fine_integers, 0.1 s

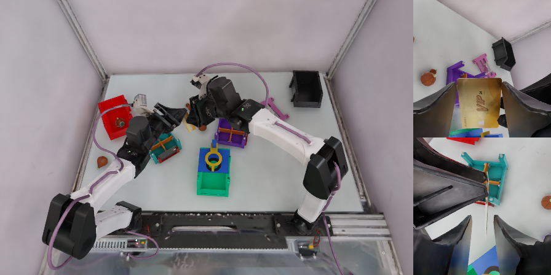R 319 89 250, 41 76 -51, 71 -61 -34, 26. L 344 138 243, 91 -39 -12, -16 -61 78, 52. Camera -174 13 968, 50 3 -87, 1 -100 -3
31860,8874,24967,-21405,-7447,-9580,2590,34378,13776,24292,18341,4555,13322,5236

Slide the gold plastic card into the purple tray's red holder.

31766,8766,23776,-21690,-7276,-9428,2600,34379,13775,24297,18339,4554,13323,1192
